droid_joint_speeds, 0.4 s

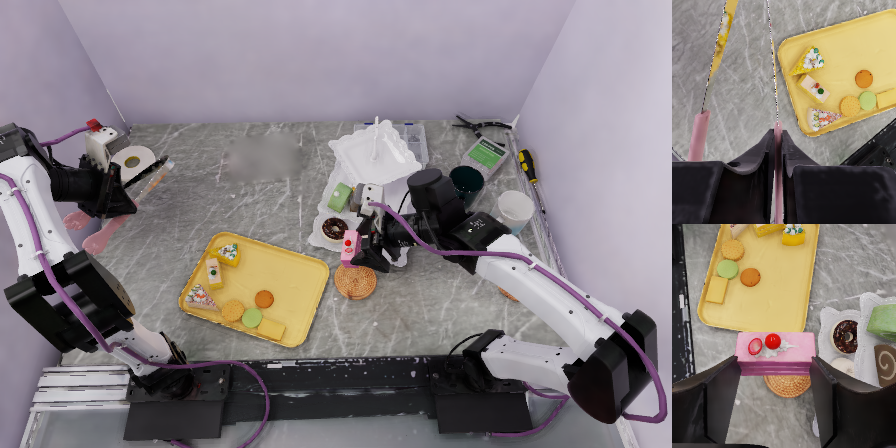R joints 35 63 52 -26 -36 -28, 203 -55 223, 18 85 -49, 98 -18 6, 61. L joints 33 89 94 -86 43 63, 279 376 257, 46 -52 -72, -60 -78 17, 5. Camera -192 7 941, 52 -3 -85, -3 -100 2

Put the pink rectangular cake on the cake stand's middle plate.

[-1.23, 0.04, 0.15, -0.66, -0.43, -0.73, 0.78, 0.00, 0.00, 0.00, 0.00, 0.00, 0.00, 1.00]
